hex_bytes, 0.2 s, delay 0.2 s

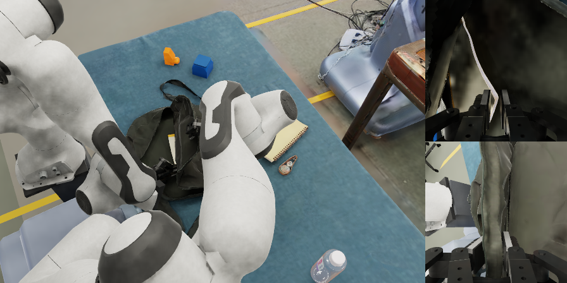R -48 842 563, -65 72 24, 76 65 11, 13. L -125 1007 542, 59 56 58, -34 82 -45, 10. Camera 1048, 0 84 54, 100 0 0

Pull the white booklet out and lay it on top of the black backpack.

8017F58078117F380BFF67D58287977DA7E9812FFF
